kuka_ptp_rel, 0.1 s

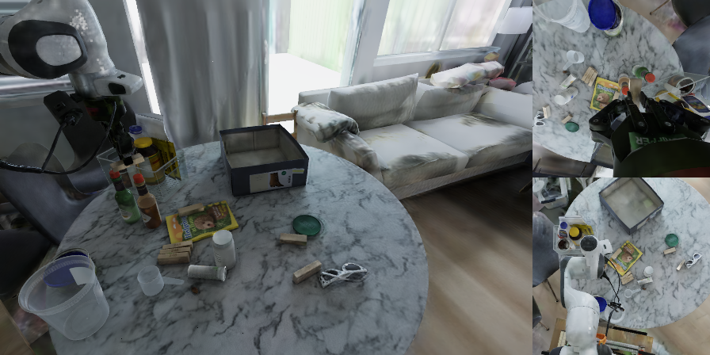R joints 8 -6 4 -133 0 131 22, 495 102 227, 2 0 -100, 20 98 1, 24. Camera 231 -515 567, 67 47 -57, 57 -82 0

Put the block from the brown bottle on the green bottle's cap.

PTP_REL {A1 -0.01, A2 0.02, A3 0.11, A4 -0.01, A5 -0.10, A6 0.00, A7 0.47}
GRIP(0.2)
